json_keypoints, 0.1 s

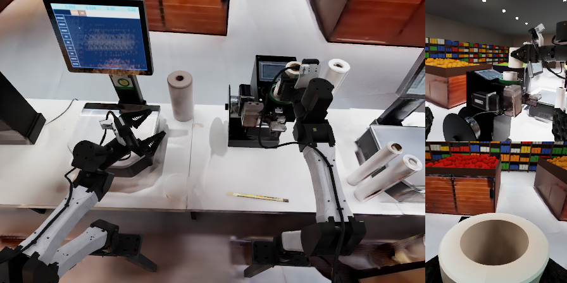R 449 -280 501, 100 6 -6, 6 -100 1, 60. L 263 131 454, 55 -78 30, -82 -58 1, 94. Camera -153 -41 1000, 55 0 -83, 5 -100 3
{"right": {"points": [329.4, -287.7, 507.5, 446.4, -240.3, 500.2, 451.5, -320.2, 500.8]}, "left": {"points": [196.2, 224.6, 418.0, 216.1, 98.5, 454.2, 308.9, 164.1, 453.4]}}

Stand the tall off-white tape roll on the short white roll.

{"right": {"points": [349.2, -287.8, 498.9, 466.9, -250.3, 492.8, 470.6, -310.4, 492.7]}, "left": {"points": [196.1, 224.6, 418.1, 216.0, 98.4, 454.3, 309.1, 164.3, 453.5]}}
